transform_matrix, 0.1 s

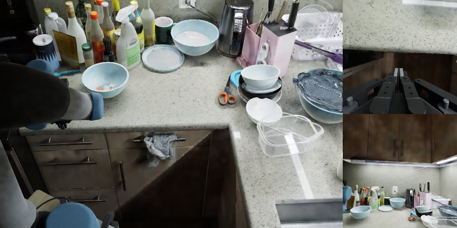R 337 334 76, 16 9 -98, 51 -86 1, 2. Camera -271 -400 1013, 63 32 -71, 45 -89 0
matrix: 0.844 0.510 0.162 0.337 0.503 -0.860 0.088 0.334 0.185 0.007 -0.983 0.076; gripper: 0.002

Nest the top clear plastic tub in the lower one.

matrix: 0.829 0.548 0.115 0.359 0.543 -0.837 0.070 0.278 0.135 0.004 -0.991 0.122; gripper: 0.032
